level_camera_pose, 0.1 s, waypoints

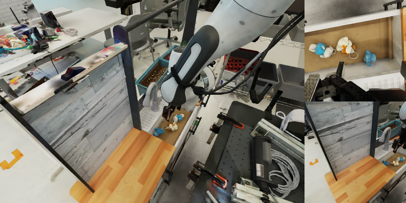R 103 587 483, 0 100 0, -65 0 -76, 88. Camera 800, 0 71 70, 100 0 0
R526647371500600500435500424088

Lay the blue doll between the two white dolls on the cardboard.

R524651372500600499435500424056
